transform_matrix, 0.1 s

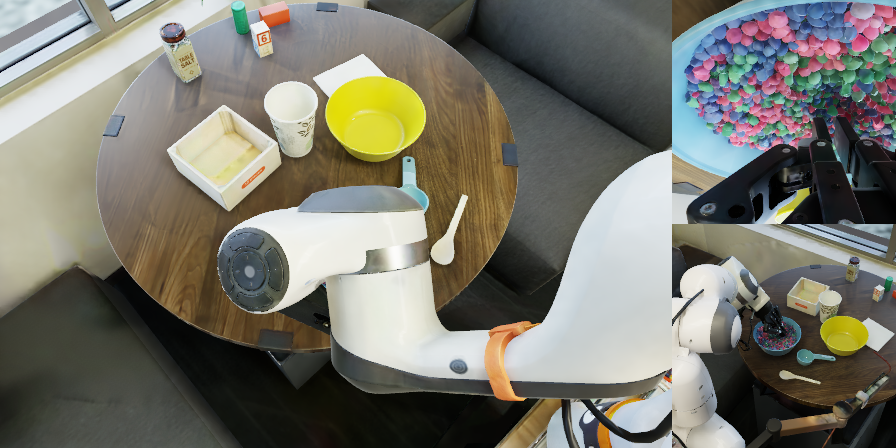R 489 123 56, 24 -52 -82, 91 43 0, 11. Camera 264 332 666, 35 -30 -89, -64 -77 0
matrix: -0.351 0.905 0.240 0.489 0.744 0.425 -0.515 0.123 -0.568 -0.002 -0.823 0.056; gripper: 0.011

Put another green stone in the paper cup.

matrix: -0.351 0.905 0.241 0.490 0.751 0.425 -0.506 0.125 -0.560 0.004 -0.828 0.048; gripper: 0.012
